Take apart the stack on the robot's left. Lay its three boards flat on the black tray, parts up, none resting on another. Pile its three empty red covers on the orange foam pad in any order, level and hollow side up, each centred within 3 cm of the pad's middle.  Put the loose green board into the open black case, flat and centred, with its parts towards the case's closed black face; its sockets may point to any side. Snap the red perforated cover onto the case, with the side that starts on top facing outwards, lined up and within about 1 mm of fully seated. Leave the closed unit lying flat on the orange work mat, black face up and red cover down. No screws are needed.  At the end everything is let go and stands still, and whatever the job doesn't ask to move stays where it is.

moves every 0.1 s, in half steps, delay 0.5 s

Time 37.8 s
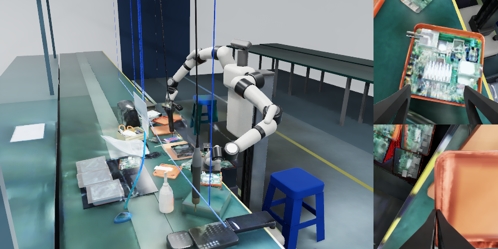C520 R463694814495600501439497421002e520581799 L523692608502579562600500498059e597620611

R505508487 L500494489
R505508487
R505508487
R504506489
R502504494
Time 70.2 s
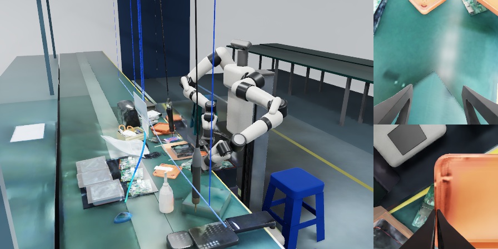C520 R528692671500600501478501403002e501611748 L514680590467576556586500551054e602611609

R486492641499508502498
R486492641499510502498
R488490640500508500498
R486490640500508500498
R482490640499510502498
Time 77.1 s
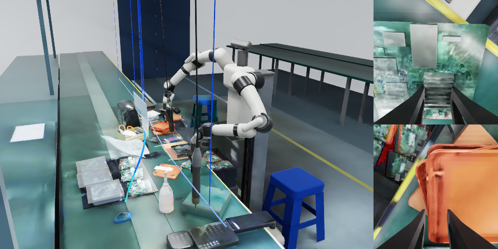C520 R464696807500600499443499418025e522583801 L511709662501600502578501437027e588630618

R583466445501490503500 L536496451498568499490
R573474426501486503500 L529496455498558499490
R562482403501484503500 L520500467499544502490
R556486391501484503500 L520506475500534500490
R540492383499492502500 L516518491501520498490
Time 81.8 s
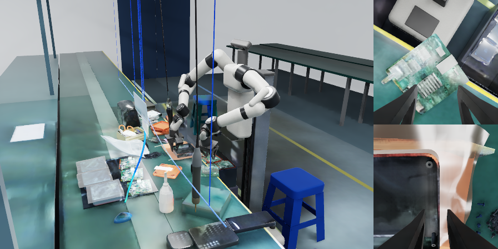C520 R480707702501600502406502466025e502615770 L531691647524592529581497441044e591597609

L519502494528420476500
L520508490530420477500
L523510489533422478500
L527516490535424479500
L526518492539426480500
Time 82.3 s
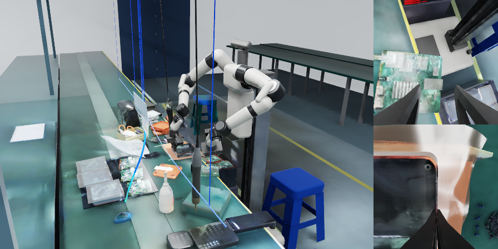C520 R480707702501600502406501465001e502615770 L534688647514577562597478506037e596590609

L528522493540430483500
L529526491540432484500
L532530492541434485500
L534534493543436486500
L537538496546436489500
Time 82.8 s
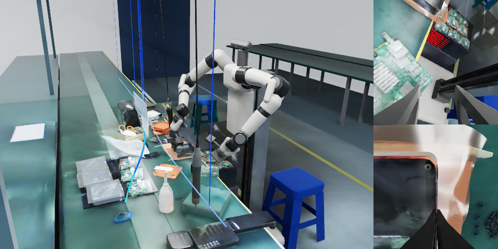C520 R480707702501600502407501465001e502615770 L538688647476554581566448554037e600587611

L536538500550436490500
L540540501550438490500
L538540501548440492500
L530540500541446493500
L522538504536452496500
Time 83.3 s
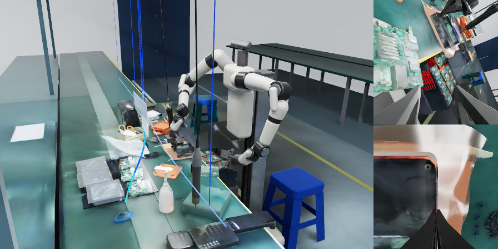C520 R480707702500600502407501465001e502615770 L544693644434529569522419555037e603593611

L505540504531458503500
L492546504529462508500
L483540507520474509500
L480532508512482508500
L490518505505492504500
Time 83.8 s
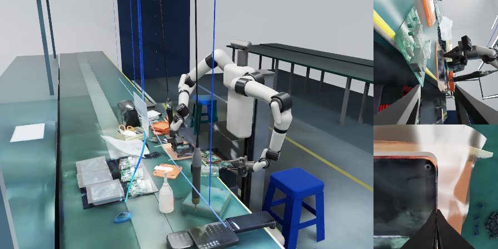C520 R480707702500600502407501465001e502615770 L551702642406511533495402519037e606607613

L502510501e515512505
L506504502e514504503
L510506508
L510508508
L505506504
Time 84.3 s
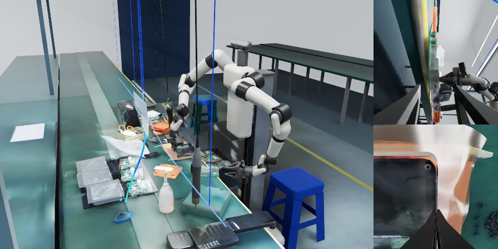C520 R480707702500600502407501464001e502615770 L548710643400501509499400500037e609621618

L502504501
hold
hold
hold
hold
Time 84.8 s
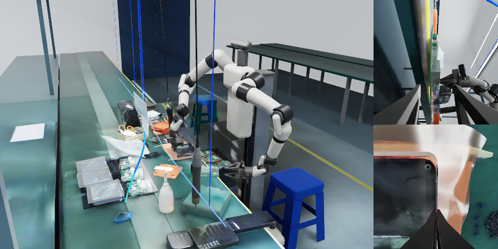C520 R480707702500600502407501464001e502615770 L548710643400500508500400500037e610622618

hold
R503496497500494500499 L489500502500494500500
R508492494500488500499 L475500504500488500500
R528494482500472500499 L460498505500486500500
R541496474501460498499 L451498506502488501500
R554496462499448497499 L457498502499492502500e512518508
R555494454498444499499 L459496496e513514507
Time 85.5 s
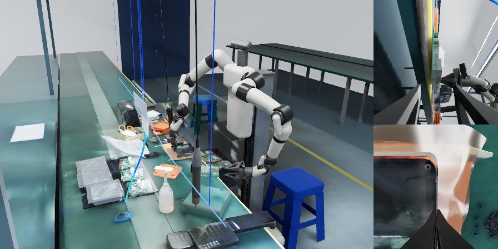C520 R480707702500600502407501464001e502614770 L549711643400501509499400500037e610622618

R560494451499442497499 L488500504
R560494451499442497499 L508506507
R546494461500452500499 L504502501501500498462
R536496470500464500499 L500500500500500500462
R517500483500480500499 L498498499500498500478e514504503
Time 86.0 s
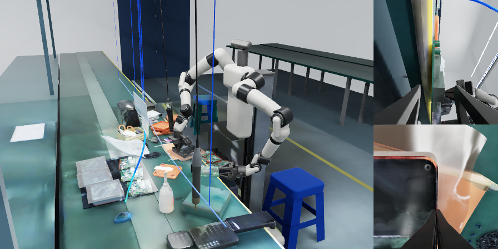C520 R487707697498600502422500437001e501610768 L538710643400500500500400499037e611625620

R507504492500490500499 L499500497498498499484e516504504
R501504496 L508502503501500498484
L504500501500500500484
R498500499502498501525
R498500499502498501525
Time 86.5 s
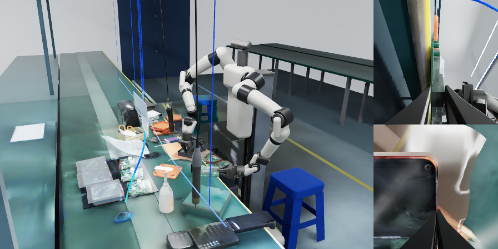C520 R499707688499600500454500411001e500608762 L538711644400501500499400499016e612626620

R501500498500498500518
R503500497
hold
hold
hold
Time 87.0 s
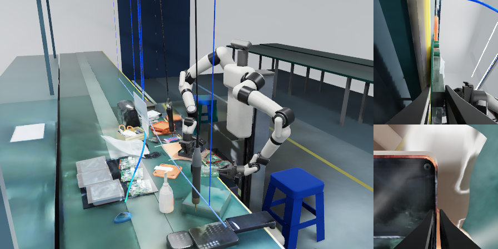C520 R499707688499600501456501410022e499607761 L538711644400501500499400499016e613626620

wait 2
R500486500
R500474500
R502448507500498500540
R500430519503496499540
R503412546502480501540
R505406568504466501532
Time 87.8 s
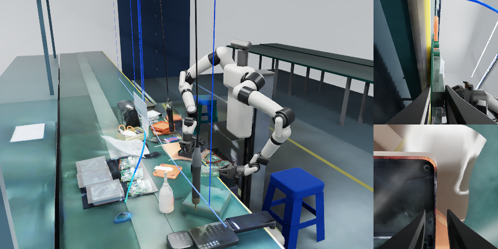C520 R500707687499600501457500410025e499606761 L538711644400501499499400499016e614626621

R510402578504460501520 Le513502505
R503398573501460504508 Le515504505
R501412564501468504500 L505502504
R499426555502474505500
R497448539503484503500
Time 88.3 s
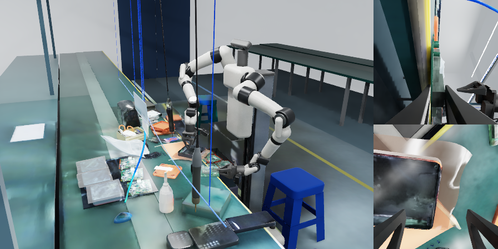C520 R505691689501600499471499404076e500595766 L538711644400501499499400499016e614627621

R497464531501490503500
R493482519
R494490511
R494496506
R494498506
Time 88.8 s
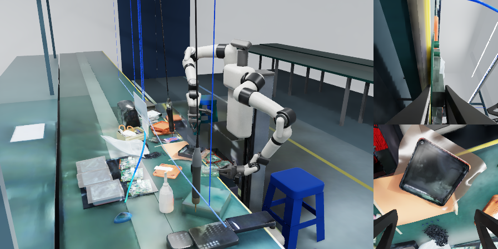C520 R509670702500600500505500400088e508574780 L538711644400501499499400500016e615627621

R494498506
R494498506
R494498504
R497498503
hold
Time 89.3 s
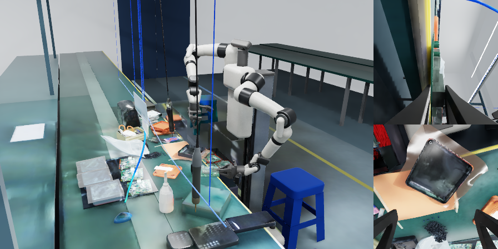C520 R510667704499600500509500400088e511570782 L538711644400501499499400499016e616627621

hold
hold
hold
L500488500
L498474499
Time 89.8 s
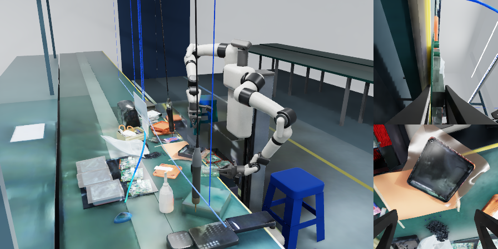C520 R509667705499600500508500400088e511570783 L538711644400501499499400499016e616627621

L496450501492502504490
L491436501484504509490
L488442510469508516490
L481450517455510524490
L479456529445514529490
L481464536436516530490
L483470536432516531490
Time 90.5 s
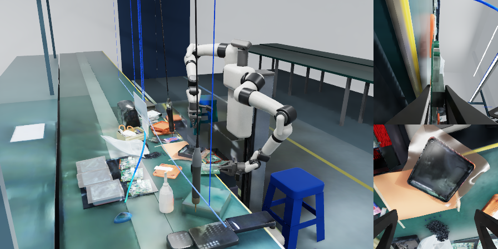C520 R509667705499600500508500400088e511570783 L539705645400503501497400503016e615623619

L483468536432514531490
L478466537432514531490
L475464534431516533490
L475468536431516533490e490520505
L474470537429514532490e491512501
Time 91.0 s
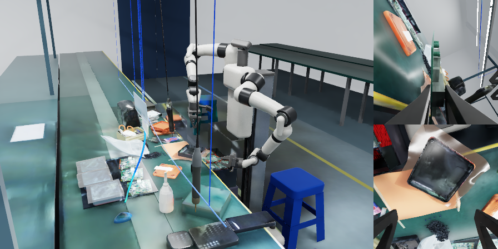C520 R509667705499600500508500400088e511570783 L536695651402487517519413546016e615625620

L477472541430512530490
L484478545430514528490
L478478545430512530490
L479482548430510528490
L482488555432510524490
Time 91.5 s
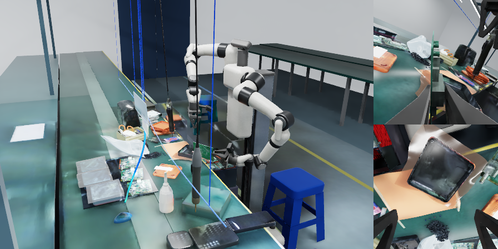C520 R509667705499600500508500400088e511570783 L532689662410484541544464582016e614631623

L482488555431510526490e528498506
L479488552430508528490e532504511
L487494559432508523490
L491498561436508519490
L480496550437508522490
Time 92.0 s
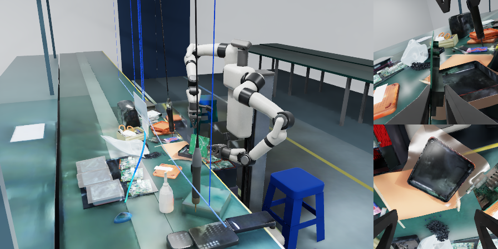C520 R509667705499600500508500400088e511570783 L527685673417496556552532579016e614630621

L479506548438508518490
L479512548440506515490
L479518541445504510490
L480522538453502507490
L482520526464500504490e491522518
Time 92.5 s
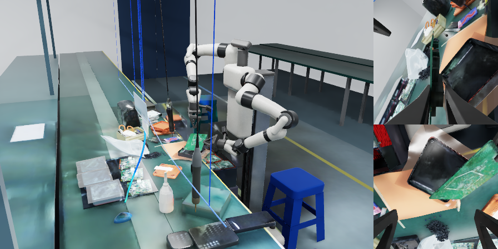C520 R509667705499600500508500400088e511570783 L522685688420517558542585533016e620631624

L485510518476500502490e478510501
L484506498484502503490
L486504491491498501490
L493502495
L495502496
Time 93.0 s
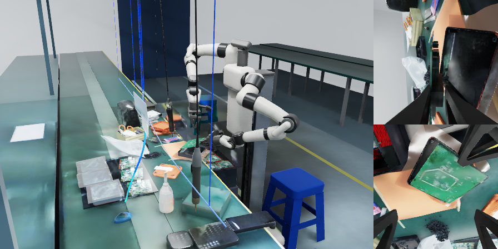C520 R509667705499600500508500400088e511570783 L519690698421534550535593492016e625638632

L494502498
L494502498
L496502499
hold
hold
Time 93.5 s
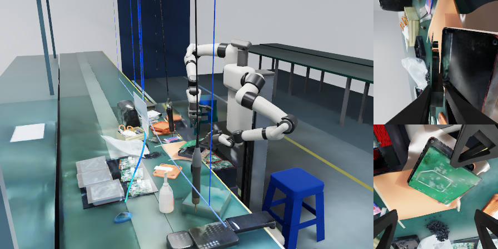C520 R509667705499600500508500400088e511570783 L518691699420536548533593485016e623639632

hold
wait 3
L504512499
L509522499499498502490
L506522500
L500516506e484504496
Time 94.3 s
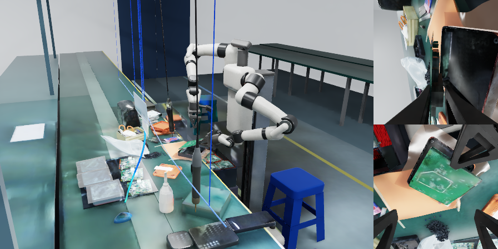C520 R509667705499600500508500400088e511570783 L517691699420537547534593484016e623639633

L493512508e477506494
L481506500
L478504501495498496514
L485506505492498487510
L492506506490500480516e479494486
L489498502492500482508e473490480
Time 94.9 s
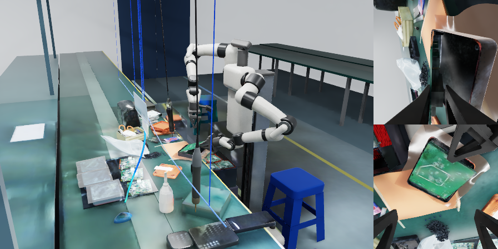C520 R509667705499600500508500400088e511570783 L519697701420538547535592484016e622640634

L491498497490500481505
L495502496490498480500
L500500500492498482500
L501500498493498485500e475488480
L503496497496500488500e473480473
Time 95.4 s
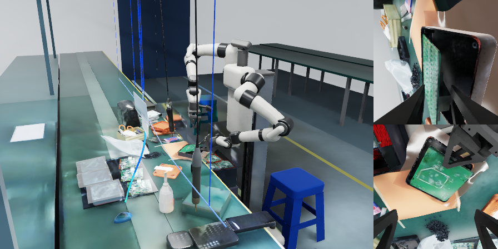C520 R509667705499600500508500400088e511570783 L515700702426550544545586478032e618642633

L505494487494500492500
L512496485496498494500
L516490491
L520488492e483464471
L520486492e477460469
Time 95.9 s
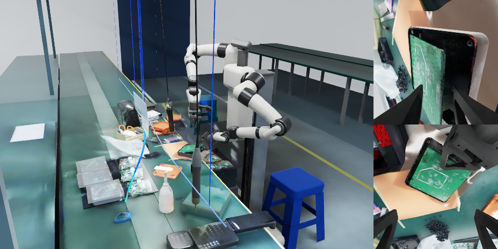C520 R509667705499600500508500400088e511570783 L516700702433563540557577472032e614640630

L517476483
L520470475
L525472490
L517482487
L503486491
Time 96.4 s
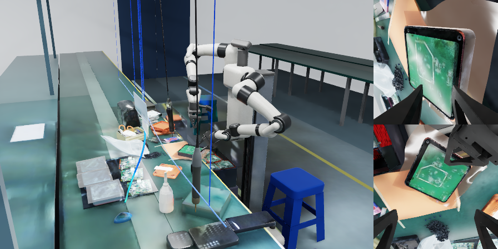C520 R509667705499600500508500400089e511570783 L520698701437567539560574471032e611633624

L498492493
L499496497
L498496499
L498496499
hold
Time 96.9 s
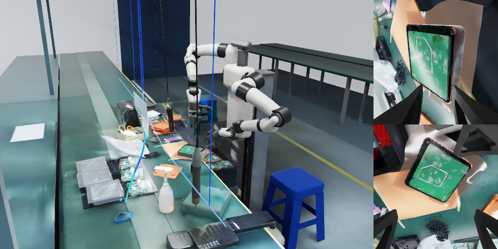C520 R509667705499600500508500400089e511570783 L524694697436567538560574470032e609625619

hold
hold
hold
hold
L502498488499502497500
L505496474496504494500
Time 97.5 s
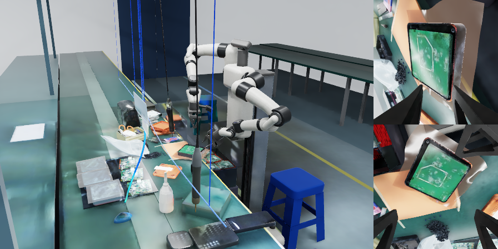C520 R509667705499600500508500400089e511570783 L524693697436567538560574470032e608622618

L506492449492508493500
L505490432489510490500
L506488407484510486500
L504486393485510482500
L481490391487500478473
Re501488492 L460496397489492477473
R493506491500492500491e493494483 L442506413494482475486
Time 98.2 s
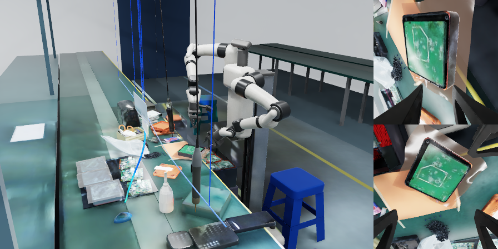C520 R509667705499600500508500400089e511570783 L525692687441572537564569466032e605612614

R486514480499484502491 L426512421497472473505
R479528457495468502495 L407512433501464473506e450534497
R477538439492454504500 L398512436501460473500e436544501
R463554425494444506500 L384504433500462477500
R459560413493434508500 L384502439502462477500
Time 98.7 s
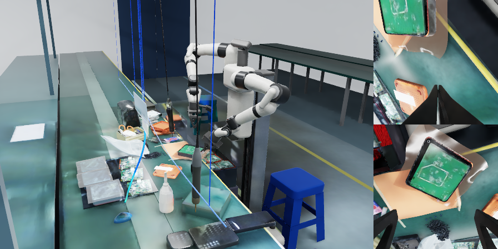C520 R508667706498600501508501400087e511570782 L521691665454584530576554463001e600595610

R457564406491430507500 L396514440504460472500
R462564404492428506500 L397514444504458472500
R462566404492428506500 L397510450503462473500
R465564401492428506500 L401508456504464476500
R477560411492440504500 L420510467504472482500
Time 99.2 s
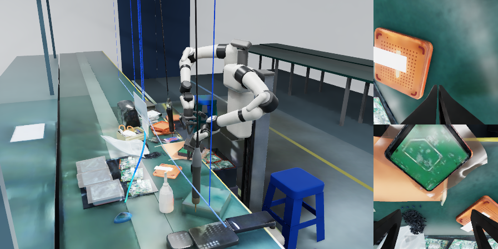C520 R497676696492600496541500409080e504576772 L497694645469593517594533493002e587605610

R483554422494450504500e505562421 L435512475503478486500
R499552444496468501500 L464530494501488490500
R510554459497484497500 L483544505500494494500
R515546471499492497500 L496544511
R513536475 L503542510
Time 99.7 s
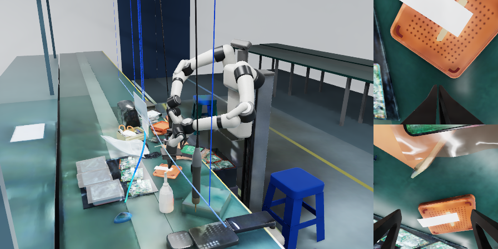C520 R481692676489598484586501449080e497592749 L473698629487599511596509528002e566618617

R514518478 L504524508
R514506484 L501510503
R512498485
R512498485
R512498485
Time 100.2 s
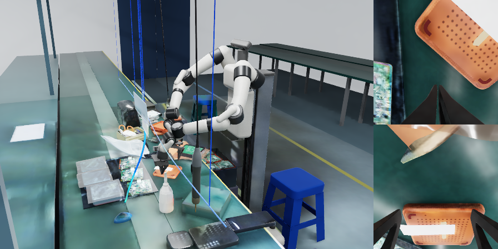C520 R477704667490598481594503466080e499603738 L465705627492599510593504537002e555623625

R512498485
R508498488
R504500495
hold
hold
hold
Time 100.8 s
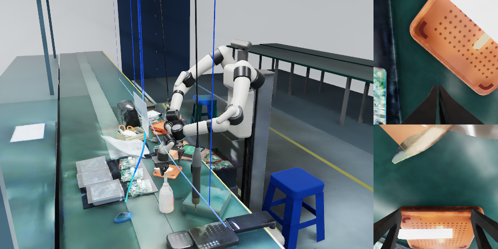C520 R478706666491598480594502467080e499605736 L466707627492599510593503537002e555624625

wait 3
R502506501 L501508504
R503514503500502500500 L502514507500502500500
R503514503 L504512508
R502514501 L502512505
R499516497 L501514504
R499516496 L502516507
R502514494 L502514507
